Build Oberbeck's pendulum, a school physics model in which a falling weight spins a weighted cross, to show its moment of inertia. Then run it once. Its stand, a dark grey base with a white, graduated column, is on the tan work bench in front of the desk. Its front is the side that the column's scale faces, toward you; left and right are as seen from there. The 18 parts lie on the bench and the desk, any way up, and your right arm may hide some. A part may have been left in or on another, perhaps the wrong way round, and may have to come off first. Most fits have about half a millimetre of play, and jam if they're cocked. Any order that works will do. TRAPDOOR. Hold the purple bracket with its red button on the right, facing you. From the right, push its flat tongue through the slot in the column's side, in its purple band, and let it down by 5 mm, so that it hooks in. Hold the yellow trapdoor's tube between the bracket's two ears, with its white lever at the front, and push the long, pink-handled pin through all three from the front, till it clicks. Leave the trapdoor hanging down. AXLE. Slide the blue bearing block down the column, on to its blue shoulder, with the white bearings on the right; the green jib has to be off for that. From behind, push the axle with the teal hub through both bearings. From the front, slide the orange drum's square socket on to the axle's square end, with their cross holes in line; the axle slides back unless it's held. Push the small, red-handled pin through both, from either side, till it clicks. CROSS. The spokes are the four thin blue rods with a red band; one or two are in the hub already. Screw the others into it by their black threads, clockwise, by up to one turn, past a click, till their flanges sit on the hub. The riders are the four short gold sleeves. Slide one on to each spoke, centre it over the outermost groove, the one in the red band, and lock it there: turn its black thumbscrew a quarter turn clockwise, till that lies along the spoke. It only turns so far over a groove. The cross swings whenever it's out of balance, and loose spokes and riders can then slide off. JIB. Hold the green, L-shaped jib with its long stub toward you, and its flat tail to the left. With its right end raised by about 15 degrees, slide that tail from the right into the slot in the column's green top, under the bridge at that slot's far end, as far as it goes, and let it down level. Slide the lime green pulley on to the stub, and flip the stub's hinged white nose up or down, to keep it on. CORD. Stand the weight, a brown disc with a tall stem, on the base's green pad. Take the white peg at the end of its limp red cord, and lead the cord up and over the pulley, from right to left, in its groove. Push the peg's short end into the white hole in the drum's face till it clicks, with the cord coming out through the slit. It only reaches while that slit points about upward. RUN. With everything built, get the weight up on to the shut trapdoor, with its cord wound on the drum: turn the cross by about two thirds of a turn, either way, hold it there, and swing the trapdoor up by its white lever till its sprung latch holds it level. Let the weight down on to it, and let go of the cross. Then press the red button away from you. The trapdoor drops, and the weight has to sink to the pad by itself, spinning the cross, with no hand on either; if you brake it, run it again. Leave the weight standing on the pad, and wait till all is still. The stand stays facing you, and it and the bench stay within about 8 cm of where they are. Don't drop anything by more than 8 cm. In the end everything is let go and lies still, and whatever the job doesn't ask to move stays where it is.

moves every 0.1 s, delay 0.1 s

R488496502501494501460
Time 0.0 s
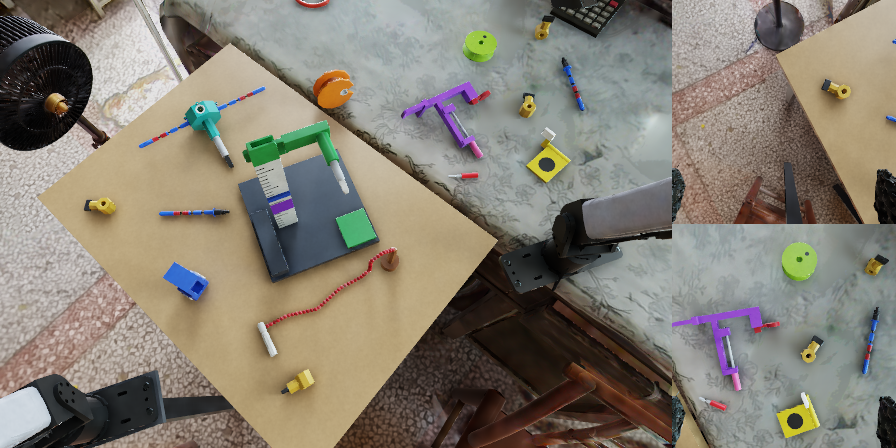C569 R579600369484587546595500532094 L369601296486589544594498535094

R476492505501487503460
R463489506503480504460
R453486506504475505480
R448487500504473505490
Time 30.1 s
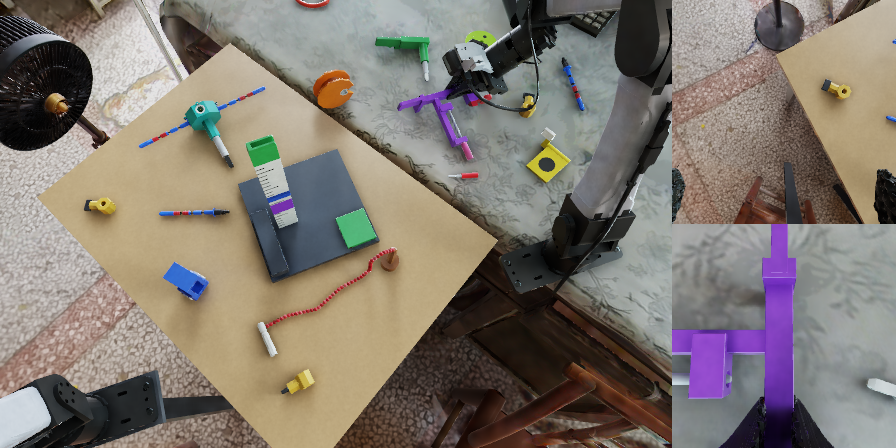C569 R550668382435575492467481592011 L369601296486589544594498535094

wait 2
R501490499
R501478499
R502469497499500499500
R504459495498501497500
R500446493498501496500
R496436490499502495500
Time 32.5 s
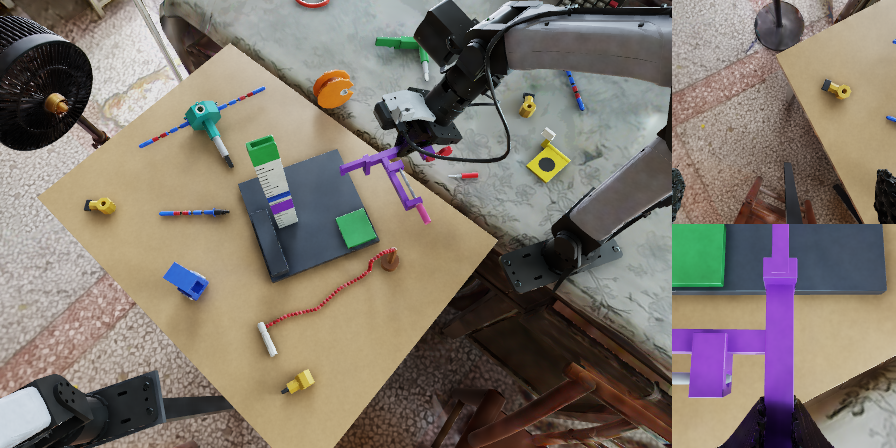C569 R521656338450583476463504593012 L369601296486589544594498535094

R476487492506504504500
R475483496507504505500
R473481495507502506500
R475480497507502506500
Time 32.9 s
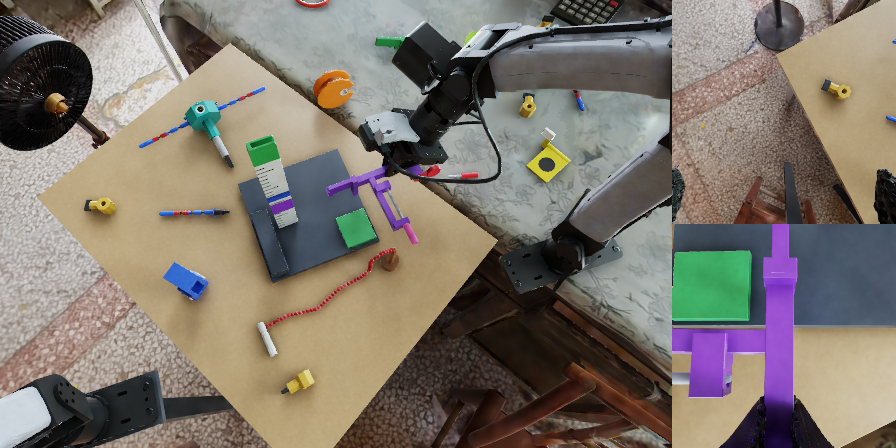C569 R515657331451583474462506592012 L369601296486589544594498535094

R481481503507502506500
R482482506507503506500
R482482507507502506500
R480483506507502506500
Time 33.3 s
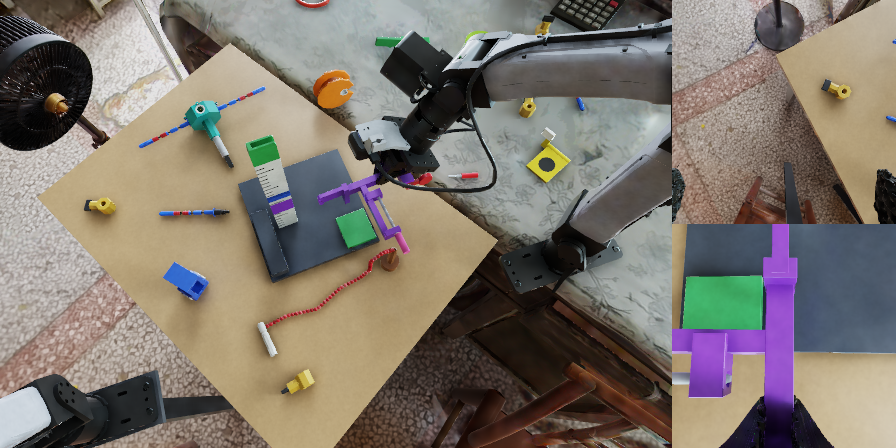C569 R512657329451583474463507593012 L369601296486589544594498535094

R480483506507501506500
R480484507507501506500
R480484508507501506500
R479485508506501505500
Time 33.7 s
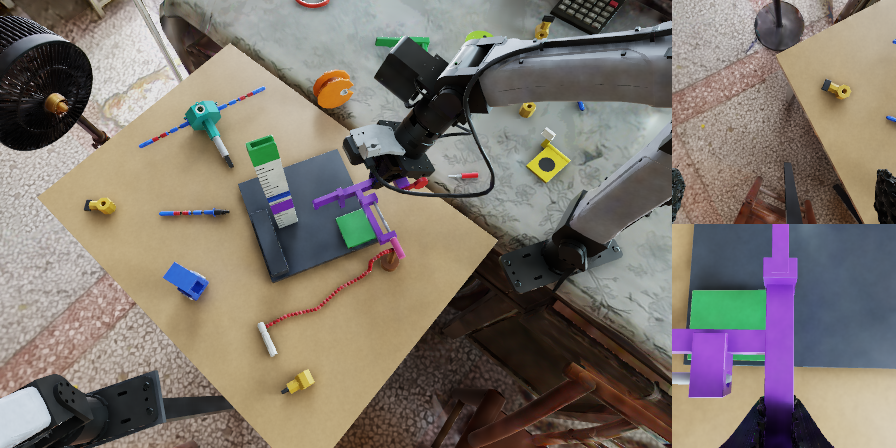C569 R511657326451583474462506592012 L369601296486589544594498535094

R481485510506501505500
R482484512507502505500
R484484513507501506500
R484484513507501506500
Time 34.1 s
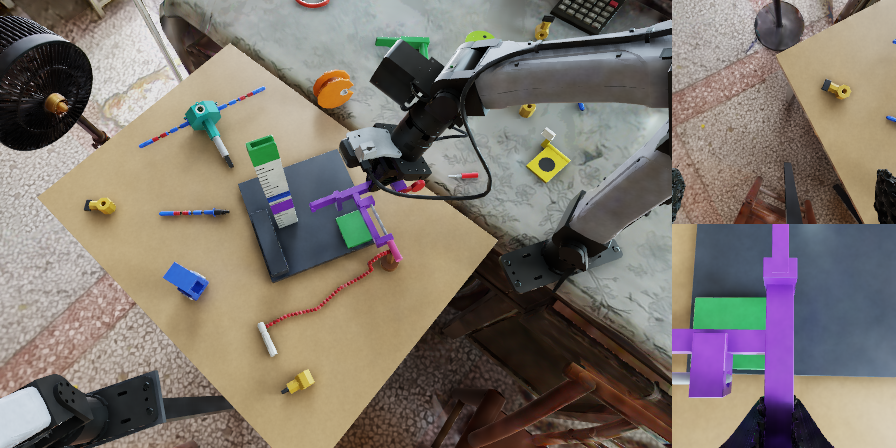C569 R510657326451583473462508592012 L369601296486589544594498535094

R484484513507501506500
R484484513508501506500
R486485512507501506500
R490489508505501504500
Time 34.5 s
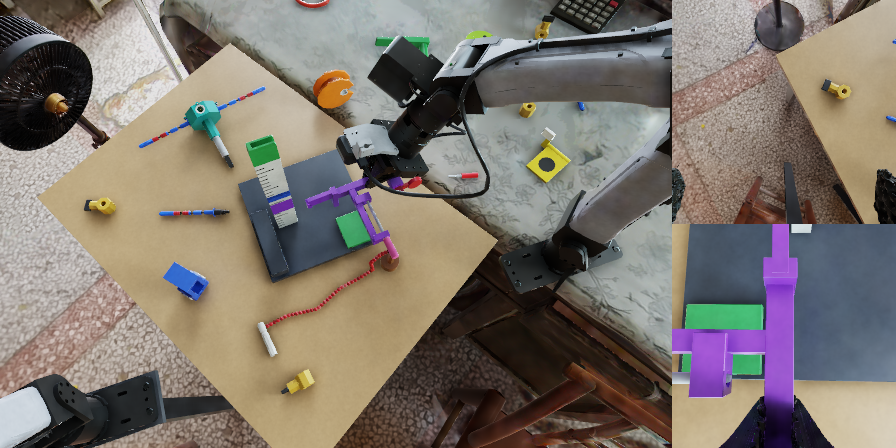C569 R507655328449583477462503593012 L369601296486589544594498535094

R495493505503501503500
R498495502
R499496500
R500496499
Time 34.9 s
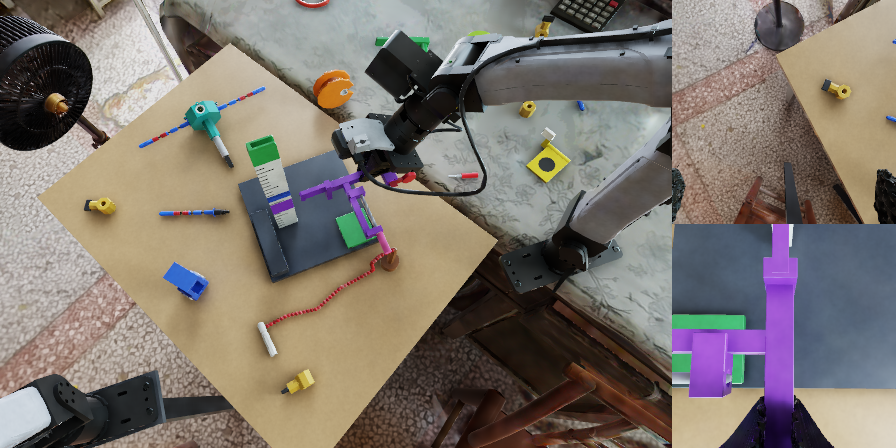C569 R506654329447582479463500593012 L369601296486589544594498535094

R500496499
R501496499
R501497499
R501497499
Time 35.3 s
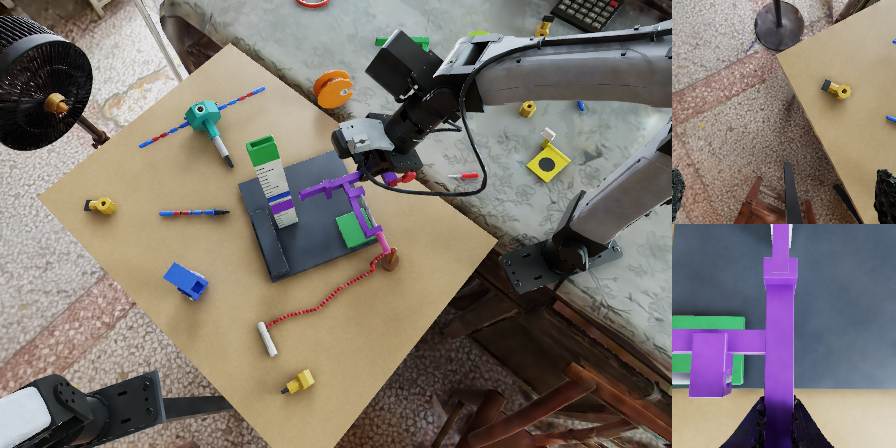C569 R506653329446582480463499593012 L369601296486589544594498535094

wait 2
R501502499
R501502499
R501502499
R501502499
R501502499
R501502499
R501502499
R499502498
R496502498499499499500
R494502497
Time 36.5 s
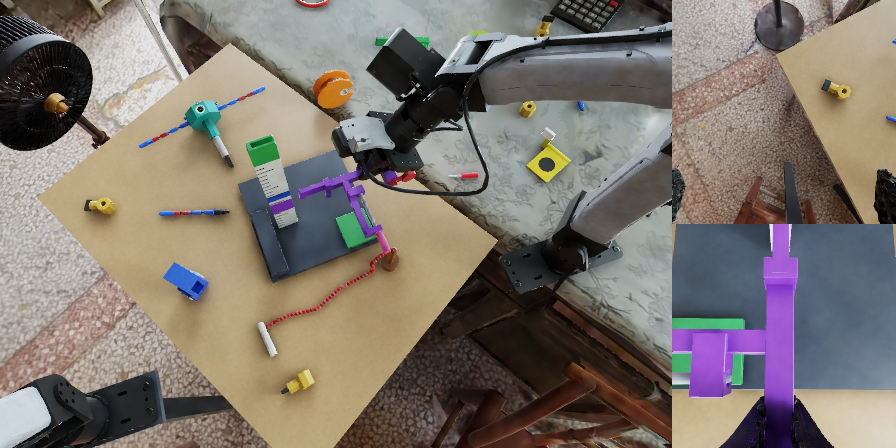C569 R505653329446582480463499593012 L369601296486589544594498535094

R492502498498499499500
R492502499
R493502501
R496504500
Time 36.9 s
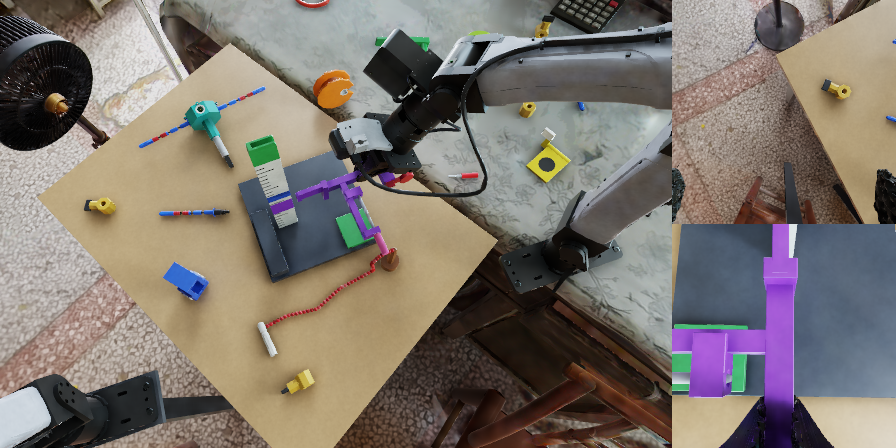C569 R504652328446581479462498593012 L369601296486589544594498535094

R496504500
R497504500
R497504500
R498504500
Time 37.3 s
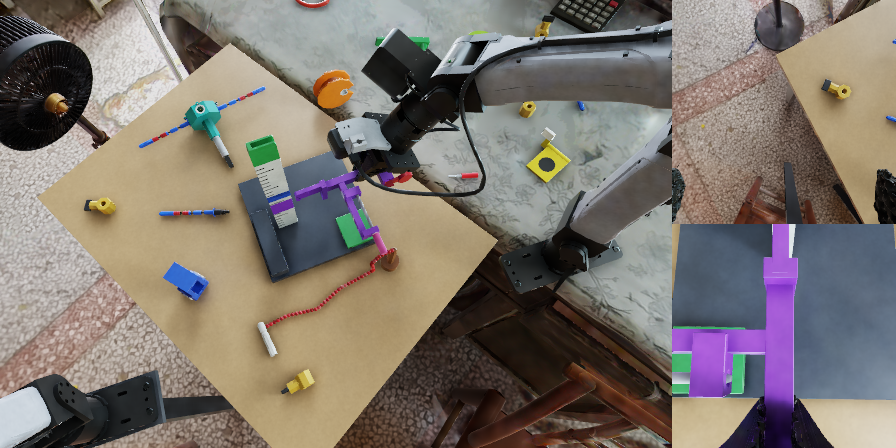C569 R504653328446582479462499593012 L369601296486589544594498535094

R499502499
hold
hold
hold
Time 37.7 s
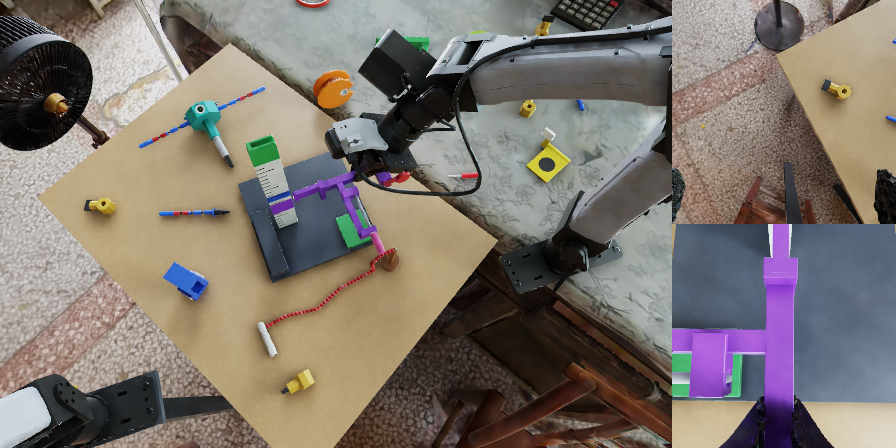C569 R503653329446582479462499593012 L369601296486589544594498535094

R501501498
hold
hold
hold
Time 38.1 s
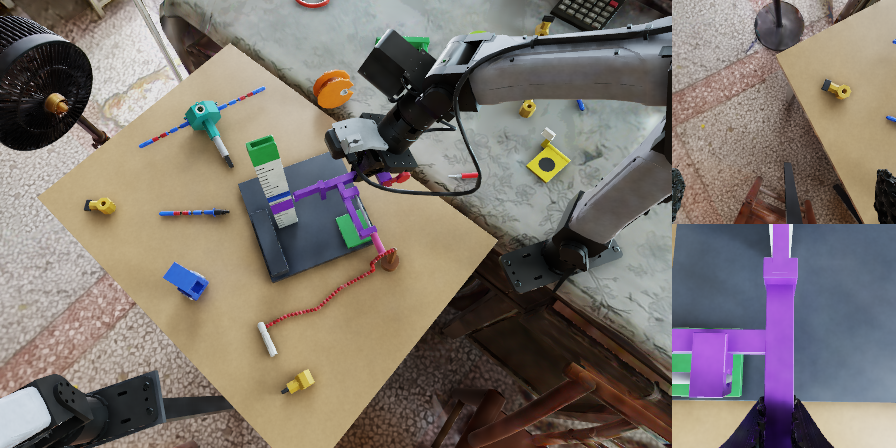C569 R503653328447582478462500593012 L369601296486589544594498535094

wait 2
R498500498
R495500497
R496499498
R497499500
R498499502
R498499502
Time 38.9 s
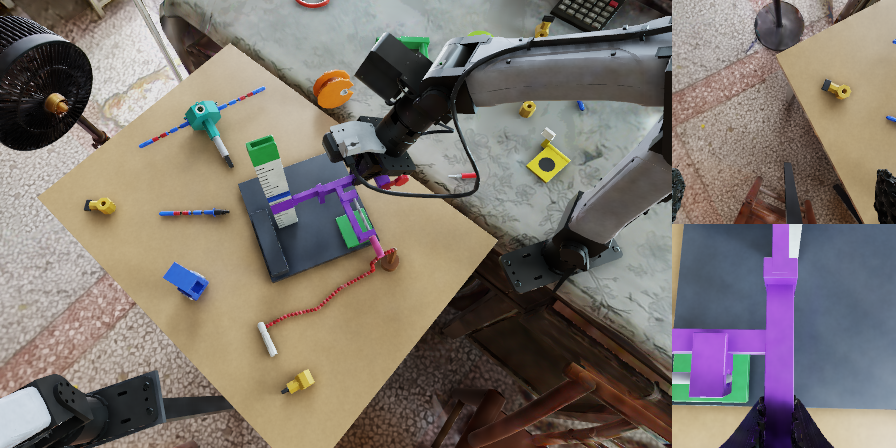C569 R503653327448582477462501593012 L369601296486589544594498535094

R498499502
R498499502
R498498502
R498498502
R498499502
R498499502
R498499502
R498499502
R498499502
R498499502
R498499502
R498499502
R498499502
R498499502
R498499502
R498499502
R498499502
R499499502
R499499502
R499499501
hold
hold
hold
R500499502
R501499503
R501499503
R501499503
R500499502
R500499502
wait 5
R502500499
R503501498
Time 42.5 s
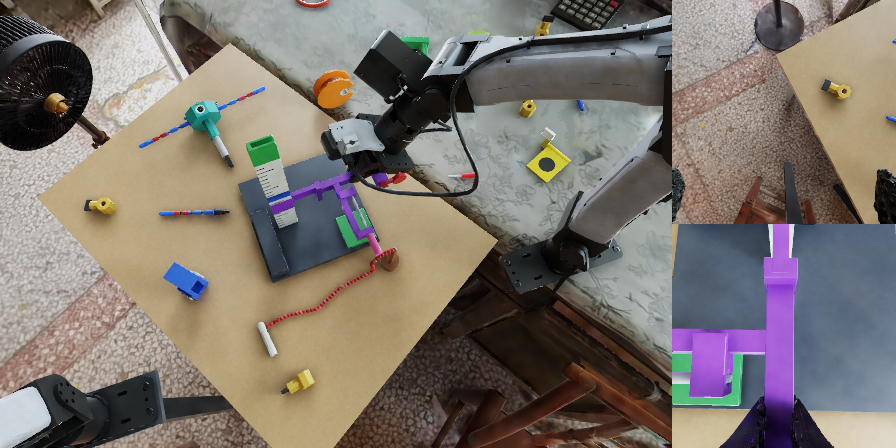C569 R502653328446581478462499592012 L369601296486589544594498535094

R503501498
R503501498
R503501498
R503501498
R503501498
R503501498
R503501498
R503501498
R503501498
R503501498
R503501498
R503501498
R502501499
R502501499
R502500499
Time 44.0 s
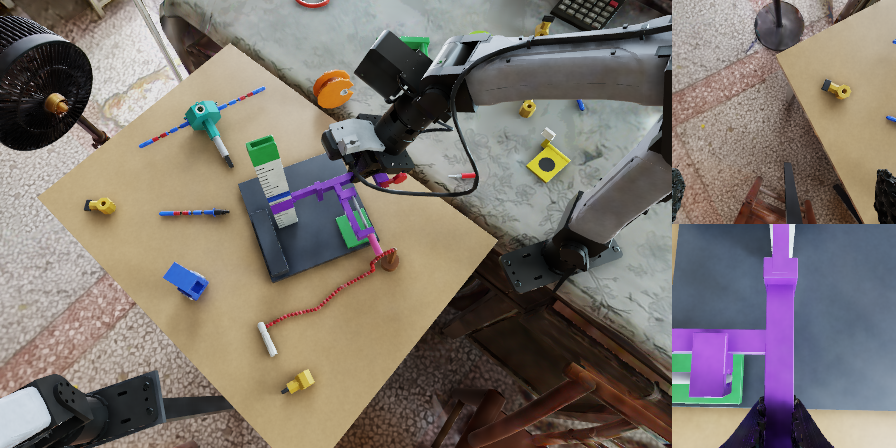C569 R502653328447582478462500592012 L369601296486589544594498535094

R501500499
hold
hold
hold
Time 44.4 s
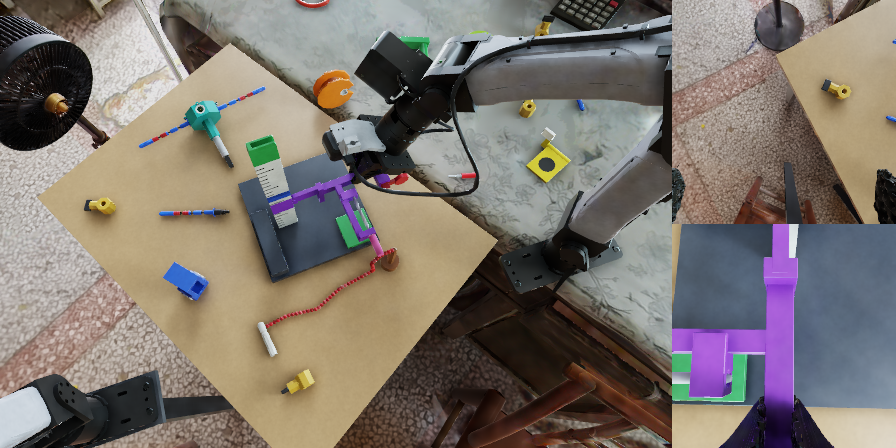C569 R502653328447582477462501592012 L369601296486589544594498535094

R497499500501501501500
R495499501
R493498500
R491496499500501503500
R489495498500500504500
R489495498500500504500
R486494497500500505500
R484493496500499506500
R481492495500499507500
R480491494500498507500
R478491494500498507500
R476491495502498508500
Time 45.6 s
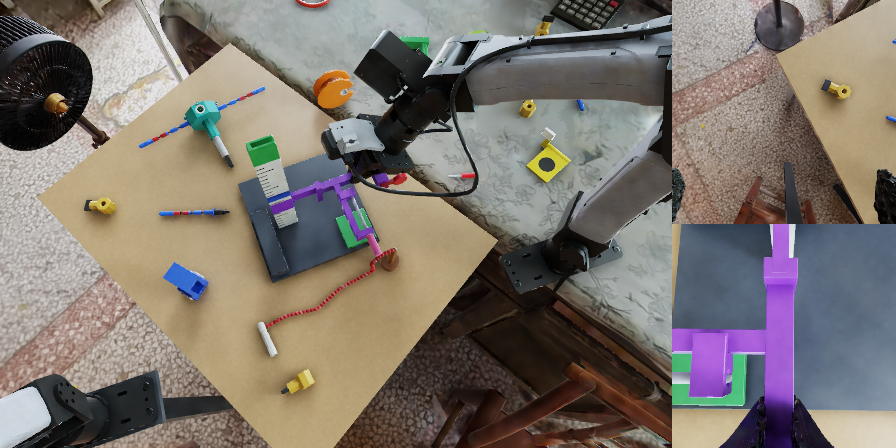C569 R502653327447582477463502593012 L369601296486589544594498535094

R475491497503498508500
R472491496503498508500
R470491495503498508500
R471491496502498508500
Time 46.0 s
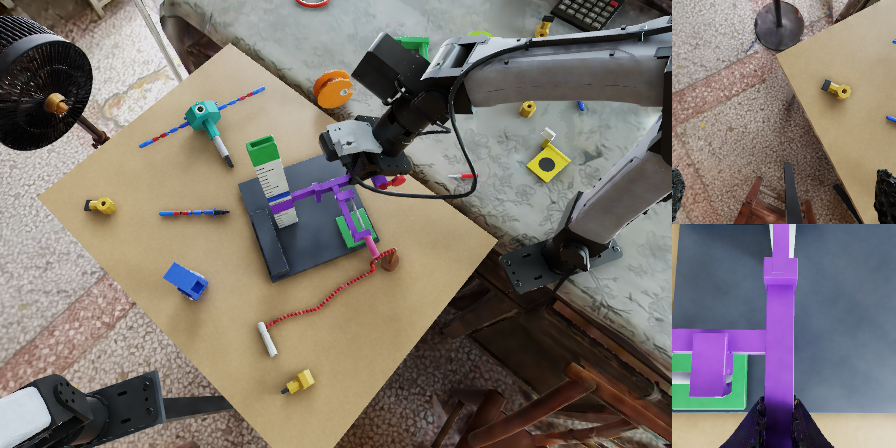C569 R500653326447582478463501593012 L369601296486589544594498535094

R473491496502498508500
R474491496502498508500
R475491496502498508500
R474491496502498508500
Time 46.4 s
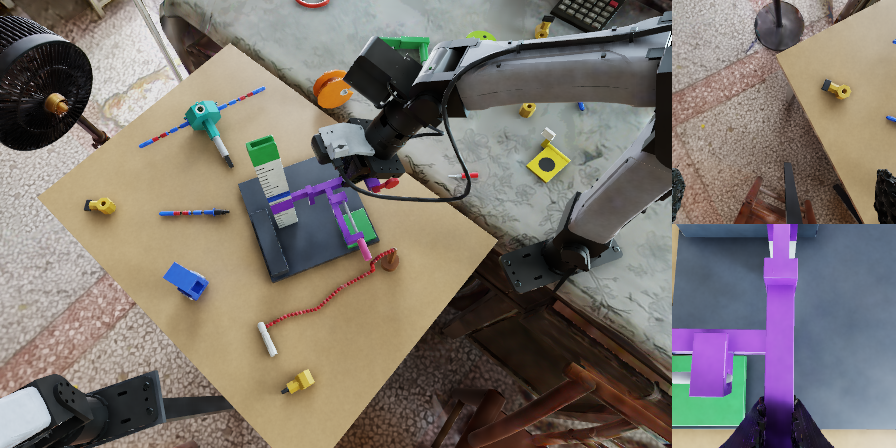C569 R498653326447582478463501593012 L369601296486589544594498535094

R473491496502498508500
R473491496502498507500
R473491495502498508500
R473491495502498508500
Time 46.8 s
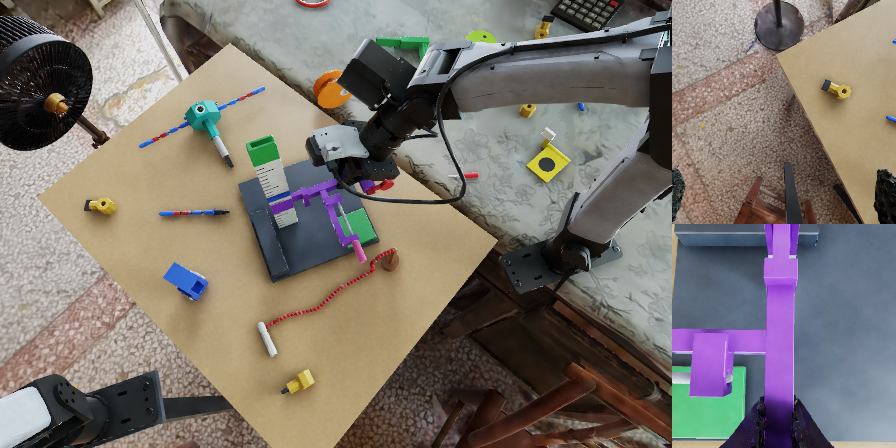C569 R496653325447582478463501593012 L369601296486589544594498535094

R475491496502498507500
R474490495501497508500
R474489493500497508500
R475488492499497509500
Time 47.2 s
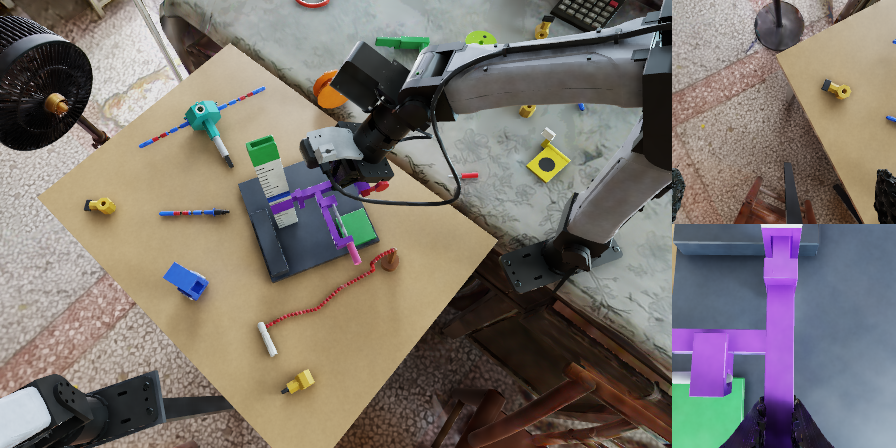C569 R494653324447582478463500593012 L369601296486589544594498535094

R475488491499497509500
R474486491499496510500
R473484490500495512500
R473484491500495512500
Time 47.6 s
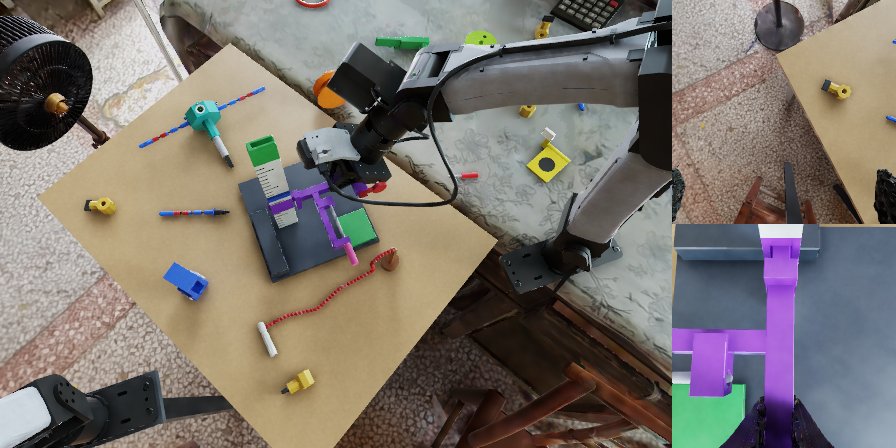C569 R493653324447582478463501593012 L369601296486589544594498535094

R472482490500494513500
R469480489500494514500
R469480489500494514500
R469479490500494515500
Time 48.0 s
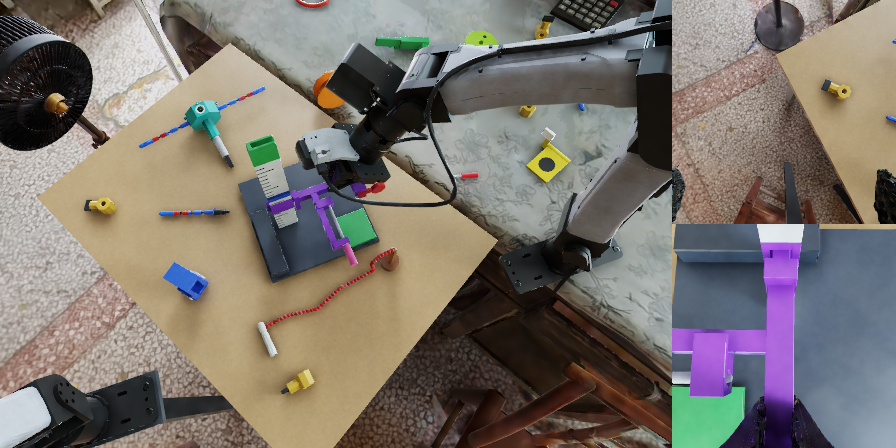C569 R492653324447582478463501593012 L369601296486589544594498535094

R469477490500494515500
R469476490500494515500
R468475491500494516500
R467474491501493517500
R466473491501493517500
R466474491501493517500
R466473491501493517500
R466473491501493517500
R500500500500500500500
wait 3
R500502499
R502505499
R503508499499499499500
R504510498
R505513498
R505514498
R507516498499499497500
R509519498499500496500
R511520498499500495500
R513522499500500494500
R514525499500500493500
R515525499500500493500
R516527499500500492500
R518530499500500490500
R519529499500500490500
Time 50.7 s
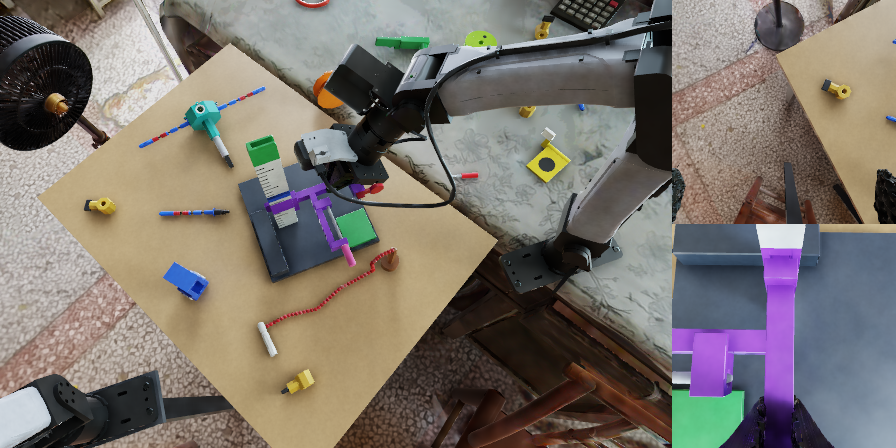C569 R492653324446581478462501593012 L369601296486589544594498535094

R520532499501500489500
R522533499501500488500
R522533500501500488500
R523534500501500488500
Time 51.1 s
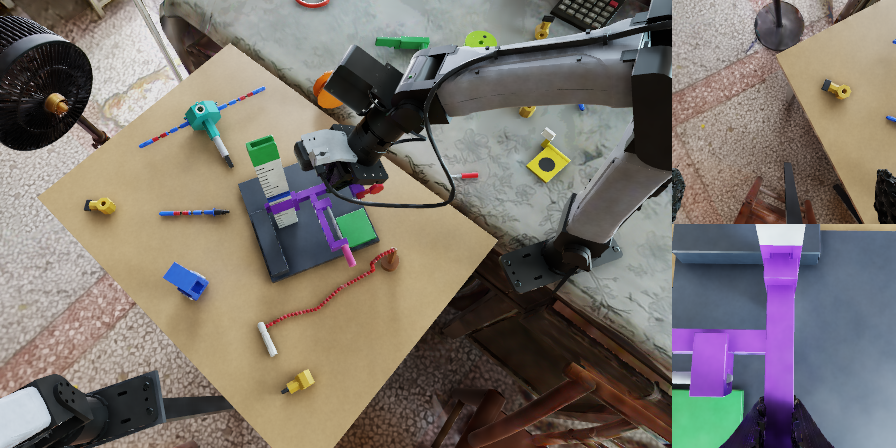C569 R492654324447582478462501593012 L369601296486589544594498535094

R524534500501501487500
R524534501502501487500
R525535501502501486500
R526536502502501485500
R526537503503501485500
R526537503503501485500
R526537503503501485500
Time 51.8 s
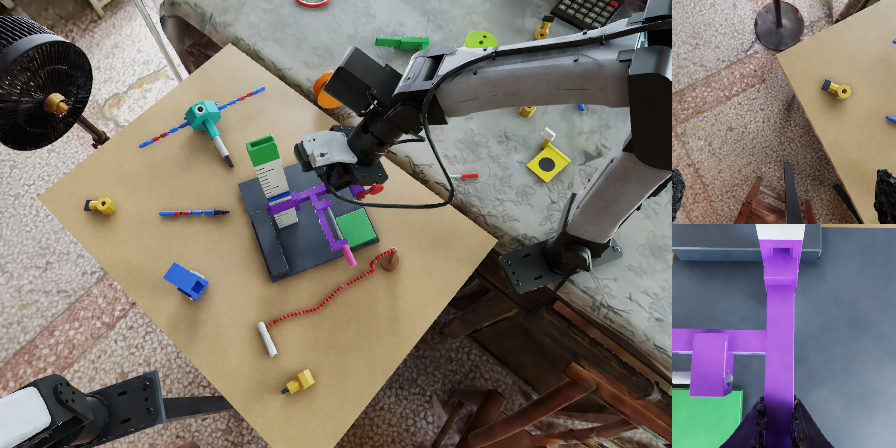C569 R492654324447582478462501592012 L369601296486589544594498535094

R526536503502501485500
R526536503502501485500
R500500500500500500500
hold
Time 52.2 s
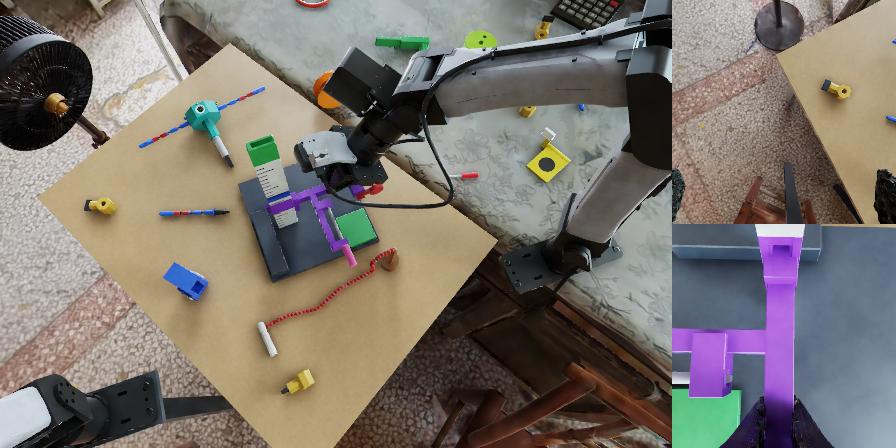C569 R492655324447582478462500592012 L369601296486589544594498535094

hold
R502502500
R501499502501501499514 L500498507501504505460
R501496504501502500514 L499497514502509510460
R501493503501501501510 L502499524503515514460
R501490502500501502500 L503502530504518517478
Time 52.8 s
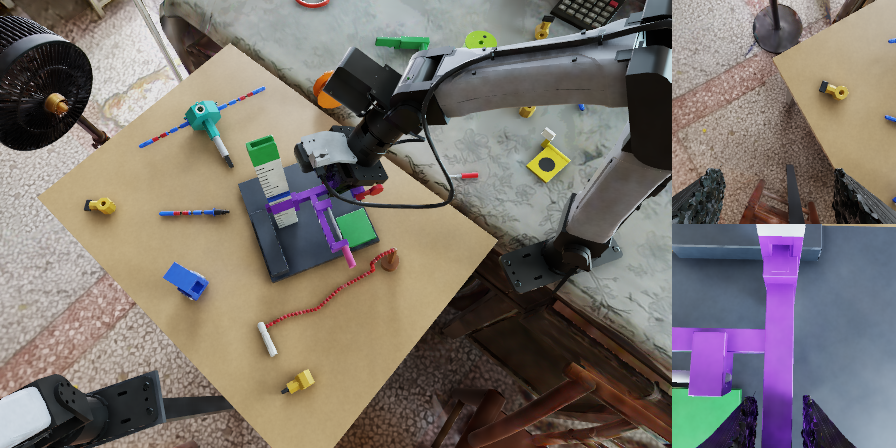C569 R492655324447582478462501592024 L370601299485587546596501529046

R503487501 L506506533504520519488
R506484502500500501500 L507505533505520519500
R510480503 L509503533506520520500
R511474504 L511500532508519520500
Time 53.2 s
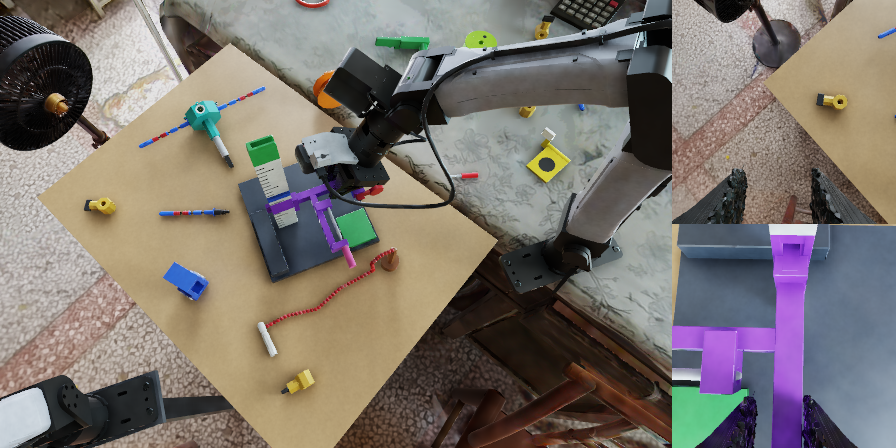C569 R493654322449582475460503592025 L375606308485585550599514507034

R514472508503501501500 L514500531508519520500
R516472510503502500500 L516500530509519520500
R521474515504504498500 L517499530510519520500
R526475520504506496500 L519500529510519519500
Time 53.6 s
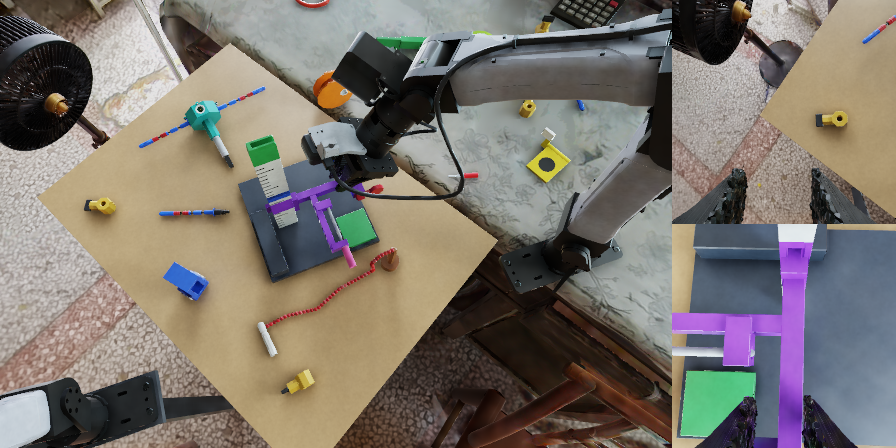C569 R496649324448582476461502592025 L382610315484582555596527488034

R533478527504510493500 L519498526511517518500
R537481533504513491500 L518496524511515517500
R537486532504514490500 L515494520511512515500
R539490533505515488500 L516493519511512514500
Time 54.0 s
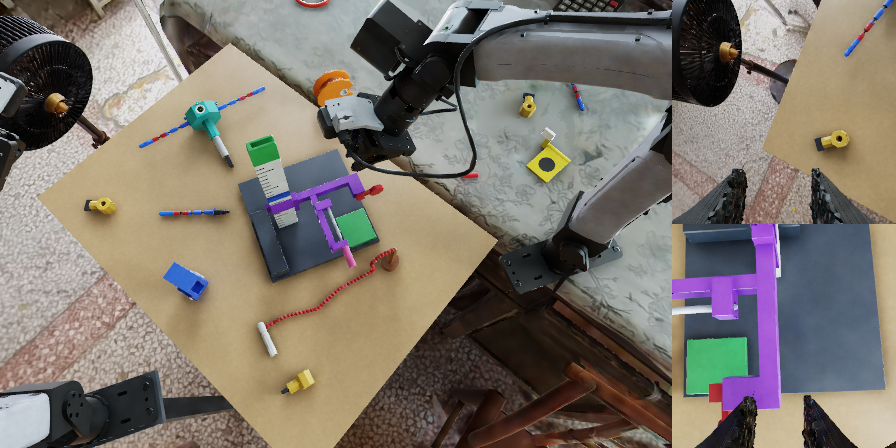C569 R504643332450585481471505596025 L391614322485577562586541469034

R541493534505517487500 L519495518511512514500
R538493531505516488500 L517495515510511513500
R540496531505517487500 L519496514511512513500
R543498530504518486500 L521496514512512514500
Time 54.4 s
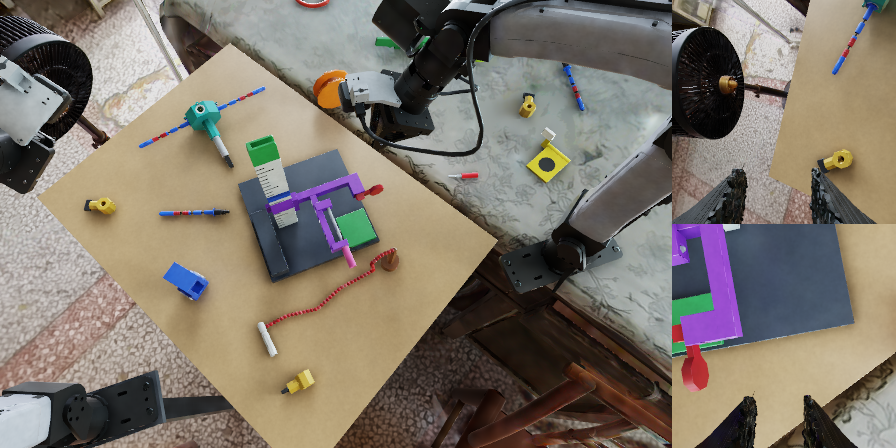C569 R513642341457589488484506599025 L398617326486573567576551460034

R538498526503517487500 L519494512512510512500
R542499526502518486500 L522493512512511512500
R544499526502519485500 L524493512513511512500
R540500522502517486500 L521492509512510511500
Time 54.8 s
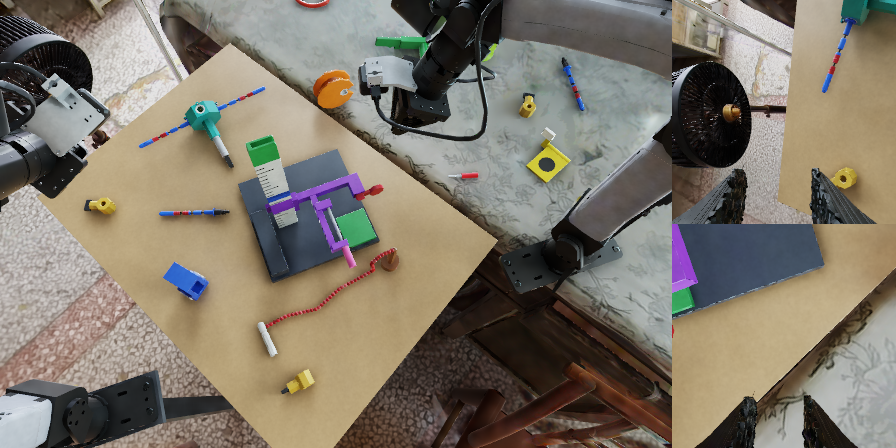C569 R521643347463593492497507600025 L406620328489569572565560453034

R544501521502518485500 L523494507513511511500
R547501520501518484500 L525494507514511512500
R543500518501517485500 L521493506513509510500
R546499518501518484500 L525493504514510510500
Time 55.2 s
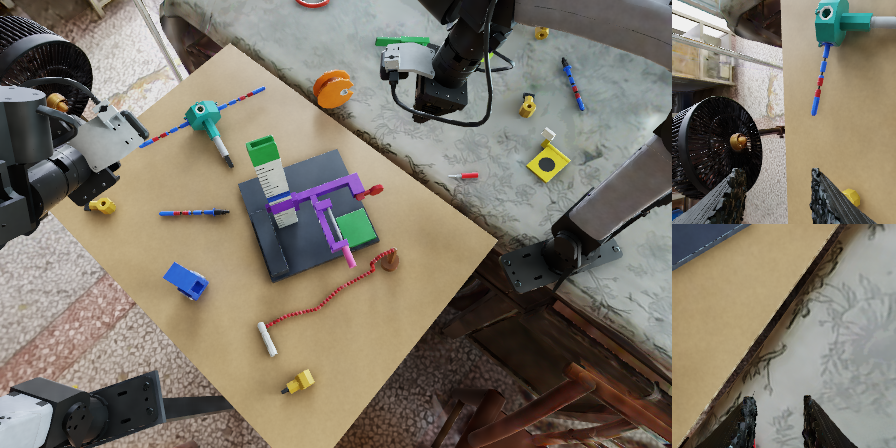C569 R533643354472596497515507599025 L416624328494564577549569447034

R549500516500518483500 L526492503515510511500
R544501513500516484500 L523492501514509509500
R548502512500517483500 L525492499514509509500
R551502510499518482500 L527492497515509509500
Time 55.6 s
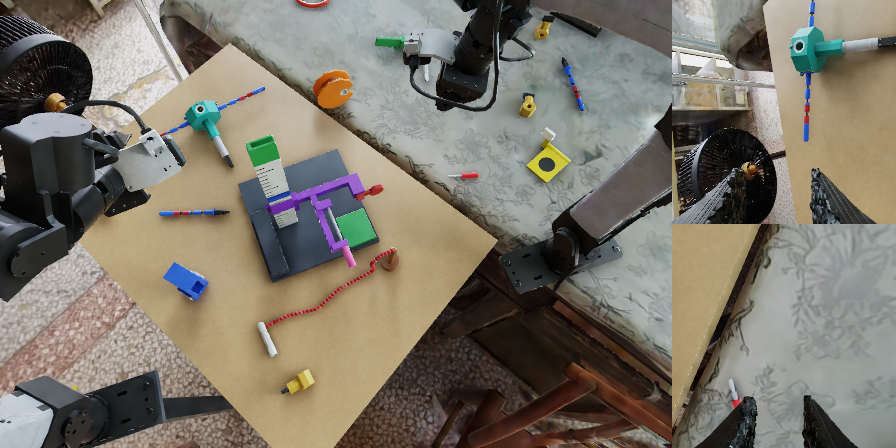C569 R542643359481598500528506596025 L425627327498558581535576446034

R546502508499516484500 L525491497514508508500
R551503506498517482500 L525493494514508508500
R553504503496517481500 L525493492515508508500
R550504501496516482500 L523493491514508506500
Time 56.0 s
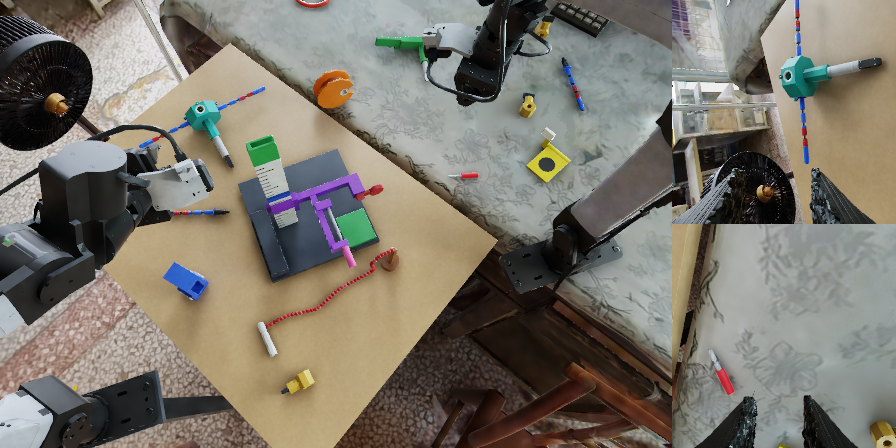C569 R553644361490600500542504591025 L435630323504553585520583448034

R551505499496516482500 L524496489513508506500
R551504496495515481500 L523497489514507506500
R552505494495515481500 L525499487513507507500
R553505495495516482500 L525500483513507507500
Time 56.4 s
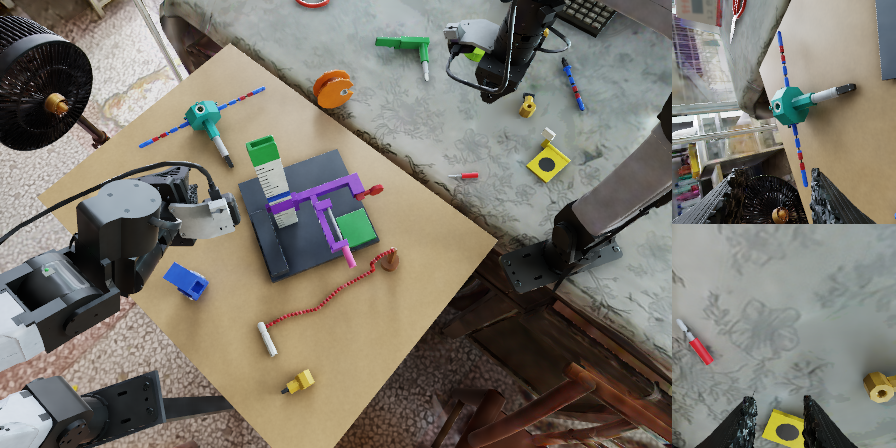C569 R564644363500600498554502584025 L445634317512548587505587451034

R552505496496516482500 L524499480513507506500
R551506496496515483500 L524502478513507506500
R551509491495514482500 L521503476512506505500
R553511486494514482500 L520502475511505504500
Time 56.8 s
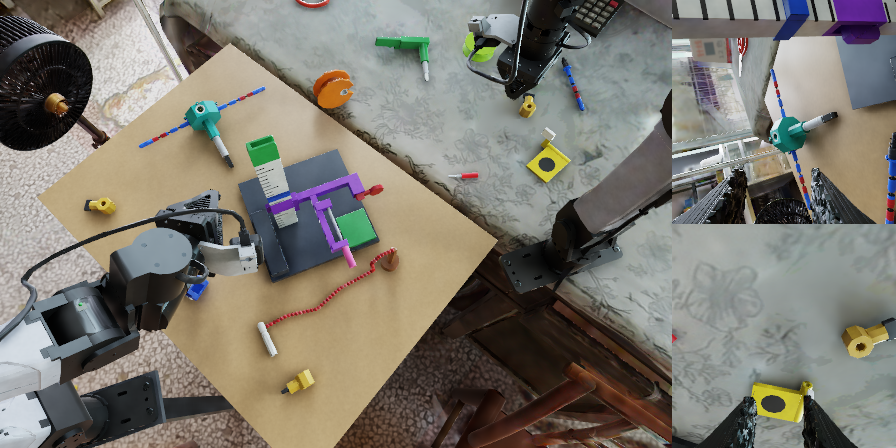C569 R574644365506600498564498577025 L453637310519543588493590457034

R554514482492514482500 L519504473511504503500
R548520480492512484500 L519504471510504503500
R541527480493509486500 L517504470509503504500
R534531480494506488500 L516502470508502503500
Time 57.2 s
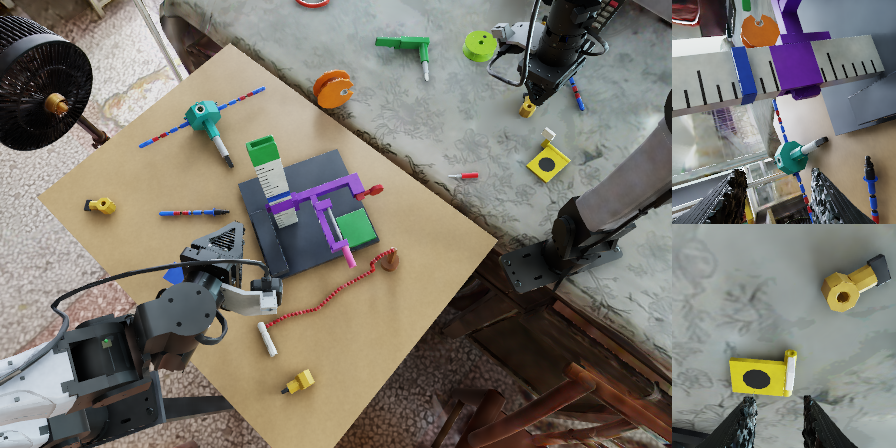C569 R585649362514599492573495569025 L462641299527539588483592465034

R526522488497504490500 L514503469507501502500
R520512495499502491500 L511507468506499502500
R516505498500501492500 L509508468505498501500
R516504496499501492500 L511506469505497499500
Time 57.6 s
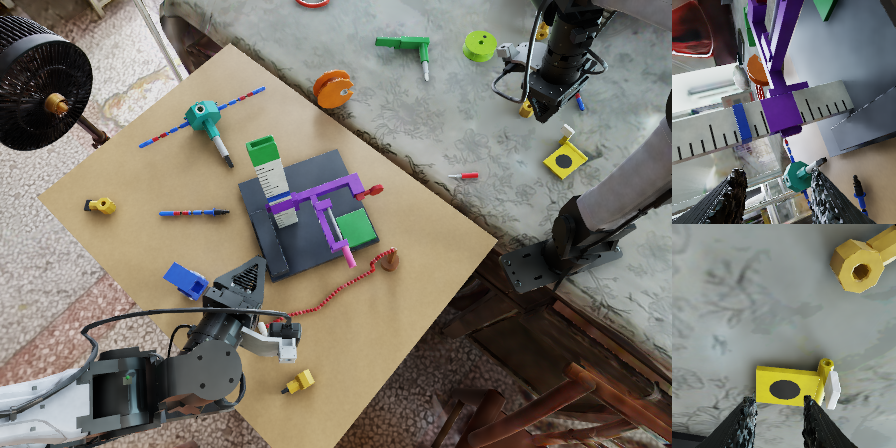C569 R588654360516598489575495566025 L471643285534536587475593472034

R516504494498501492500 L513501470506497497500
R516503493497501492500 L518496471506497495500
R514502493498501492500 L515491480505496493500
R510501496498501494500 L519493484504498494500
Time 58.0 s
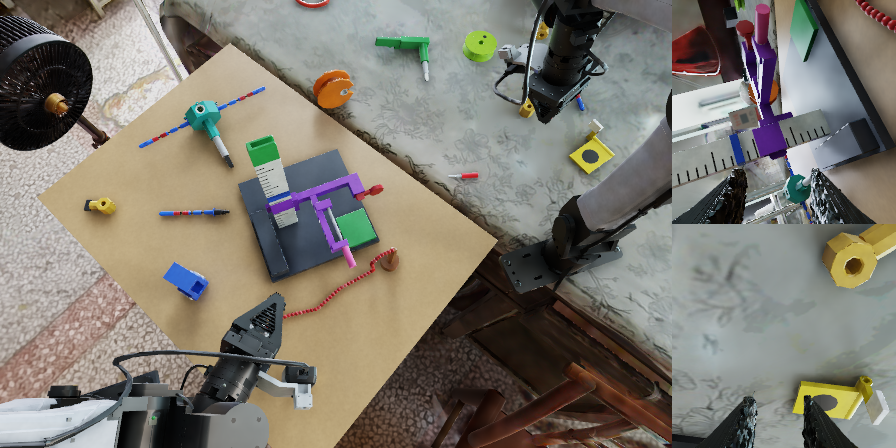C569 R590655359519598489575493566025 L477646274538534586473593476034

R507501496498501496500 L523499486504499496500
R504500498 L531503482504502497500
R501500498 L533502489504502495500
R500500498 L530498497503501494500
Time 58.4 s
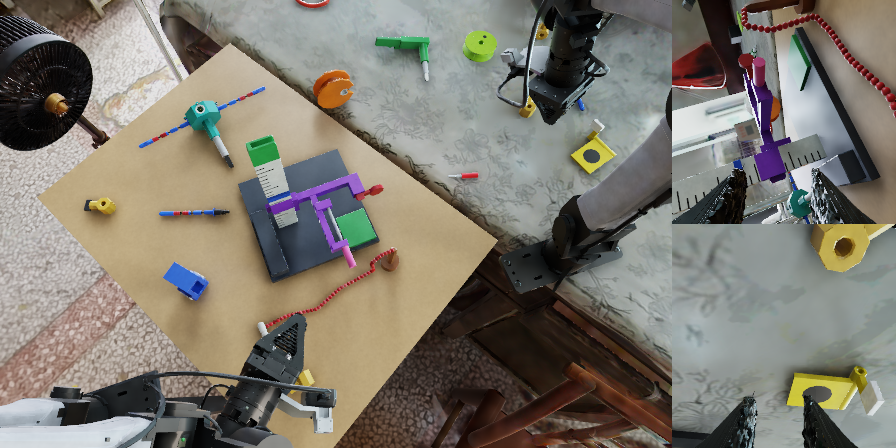C569 R593655359523597488575490566025 L486650268542533585470593479034

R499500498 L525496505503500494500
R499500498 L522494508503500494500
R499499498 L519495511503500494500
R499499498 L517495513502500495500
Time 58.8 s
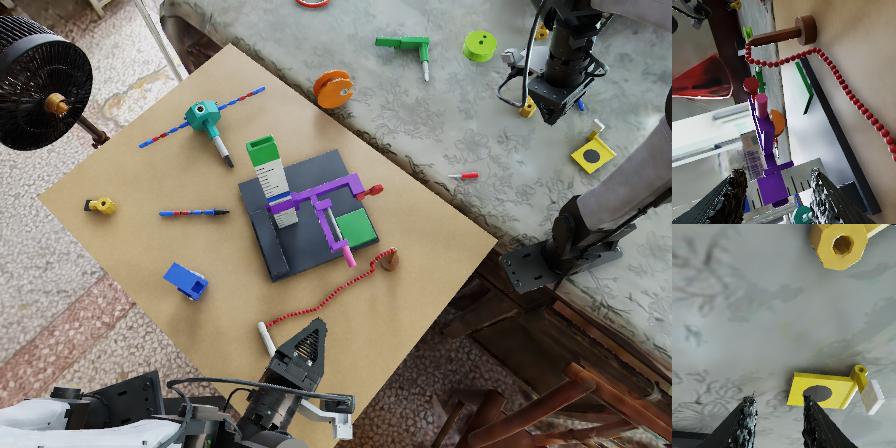C569 R593655359523596488575490565025 L491652269543530585471594482034

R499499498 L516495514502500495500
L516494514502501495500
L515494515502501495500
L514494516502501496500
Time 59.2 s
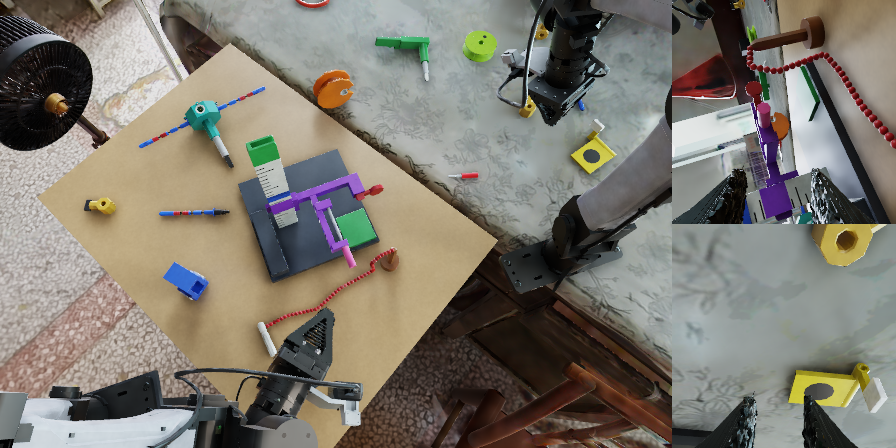C569 R593655358523596487575491565025 L493652273544528585472594483034

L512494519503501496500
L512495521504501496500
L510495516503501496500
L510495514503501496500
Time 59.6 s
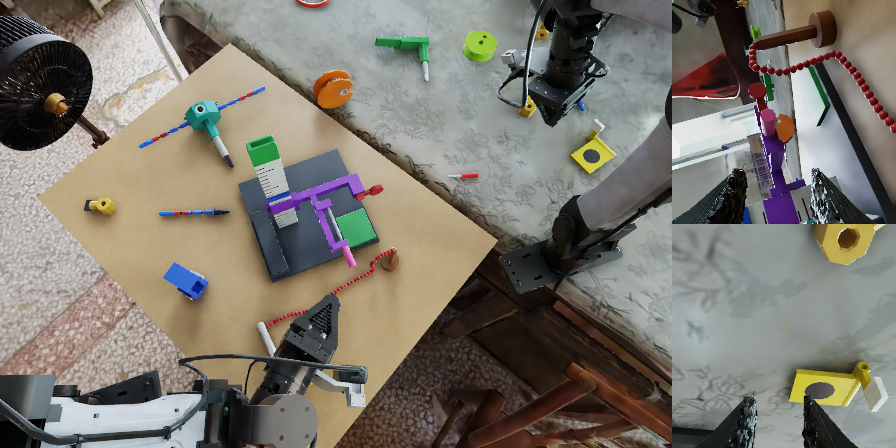C569 R593655358523596487575491565025 L495653278544526586472595485034

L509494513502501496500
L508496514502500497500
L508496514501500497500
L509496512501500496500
